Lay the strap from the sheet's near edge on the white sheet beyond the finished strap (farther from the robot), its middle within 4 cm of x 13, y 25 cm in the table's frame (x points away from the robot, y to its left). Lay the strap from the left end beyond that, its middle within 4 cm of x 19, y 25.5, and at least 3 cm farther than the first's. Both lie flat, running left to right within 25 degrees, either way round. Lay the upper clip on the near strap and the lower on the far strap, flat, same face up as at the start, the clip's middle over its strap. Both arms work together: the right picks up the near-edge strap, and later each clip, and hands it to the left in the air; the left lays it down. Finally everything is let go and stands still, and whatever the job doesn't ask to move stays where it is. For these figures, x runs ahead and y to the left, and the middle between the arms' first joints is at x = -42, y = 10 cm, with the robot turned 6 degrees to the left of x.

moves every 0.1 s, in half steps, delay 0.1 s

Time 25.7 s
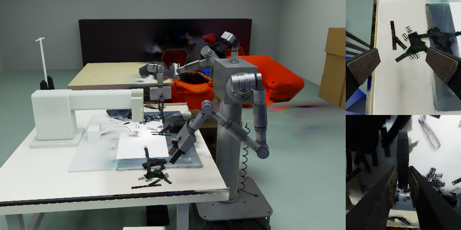C520 R481678779500600501403500475016e511632858 L501676593443582496492499600078e614669598

hold
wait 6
L486500519502504502500e492502499
L450502571505518507500e470508501
L409502643511538513500e441514502
L383496717516554520500e413516503
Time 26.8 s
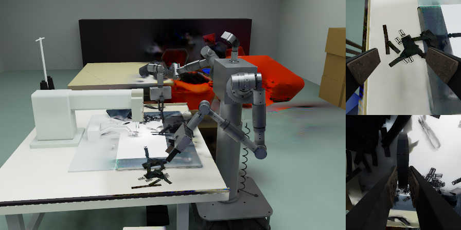C520 R481678779500600501403500475016e511632858 L487677614439578512511494599078e605670598

L380484781520566524500e389514509
L402472828521574526500e368508514
L451478700512544515500e417502509
L474476708510544515500e410496515
L489476798516564520500e373486525
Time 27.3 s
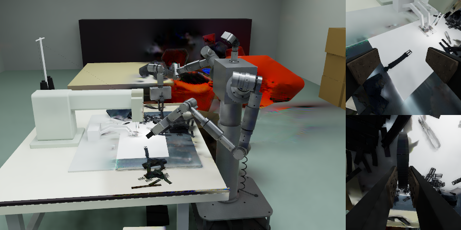C520 R481678779500600501403500475016e511632858 L470673673441565549555487582078e582671601

L505478708511544513500e412488519
L521484685507540513500e411480523
L543496744508554517500e382464534
L562502756506558517500e369450545
L554518701503546514500e383444544
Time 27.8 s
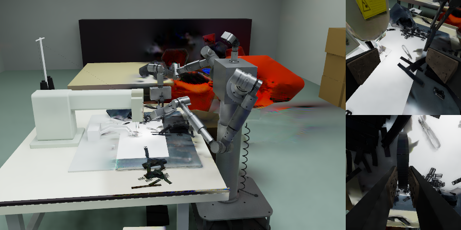C520 R481678779500600501403500475016e511632858 L480672742468551580591492541078e553663609

L542522653501536514500e401444540
L527526609499526512500e424450536
L513520572499516510500e445460528
L504512539499508506500e468476517
L501504512e487490507
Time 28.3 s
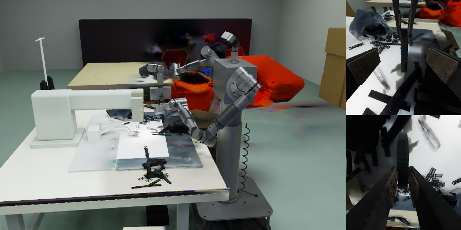C520 R481678779500600501403500475016e511632858 L485677764478550584597500525078e537654616

hold
hold
hold
hold
L499502506500500500460
L497504512500500500460
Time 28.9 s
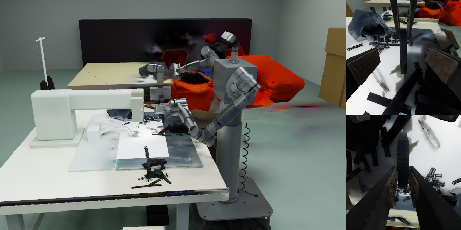C520 R481678779500600501403500475016e511632858 L485678764478550584597500525051e536653617

L497506512500500500474
L499504512500500500491
L499504510500500500495
L499504510
L499504508
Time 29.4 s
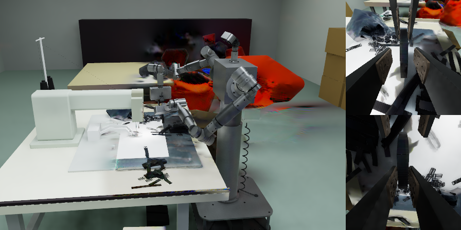C520 R481678779500600501403500475016e511632858 L484679767478550584597499525034e535653619

L499504506
L499502506
L499502506
L499502506
L499502506
